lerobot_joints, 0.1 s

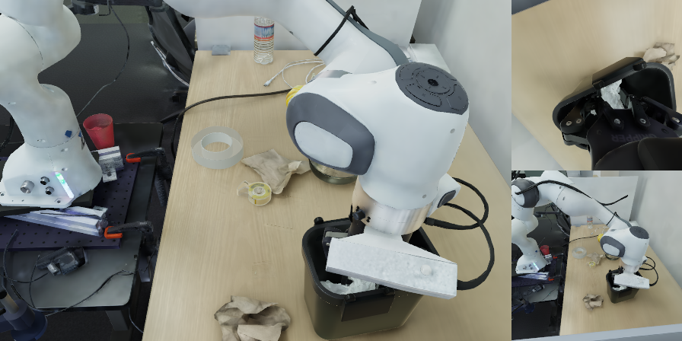R joints -35 33 -8 -91 7 122 -111, 523 -452 106, -1 0 -100, -91 42 1, 48. Camera 311 -756 656, 12 71 -69, 99 -16 0
{"j1.pos": -34.7, "j2.pos": 32.6, "j3.pos": -7.6, "j4.pos": -90.8, "j5.pos": 7.2, "j6.pos": 122.5, "j7.pos": -111.0, "grip.pos": 55}

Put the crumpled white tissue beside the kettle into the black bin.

{"j1.pos": -34.9, "j2.pos": 33.0, "j3.pos": -7.5, "j4.pos": -90.9, "j5.pos": 7.5, "j6.pos": 123.1, "j7.pos": -111.2, "grip.pos": 9}
